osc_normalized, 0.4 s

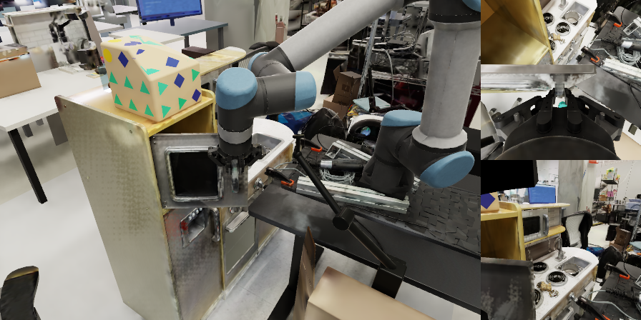R 315 390 405, 25 -32 -91, -80 -60 0, 19. Camera -86 940 869, 48 -69 -54, -82 -57 0

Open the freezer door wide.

[-0.012, 0.020, 0.005, -0.006, 0.005, -0.024, 1.00]
